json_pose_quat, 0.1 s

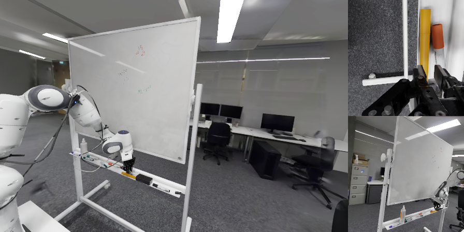R 536 -139 58, 17 -1 -99, 99 0 17, 21. Camera -76 -698 669, 92 34 -19, 36 -93 8
{"arm": {"position": [0.536, -0.139, 0.058], "rotation": [0.065, 0.706, 0.703, 0.057], "gripper": 0.021}}

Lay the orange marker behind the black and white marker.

{"arm": {"position": [0.543, -0.142, 0.054], "rotation": [0.058, 0.697, 0.713, 0.055], "gripper": 0.022}}
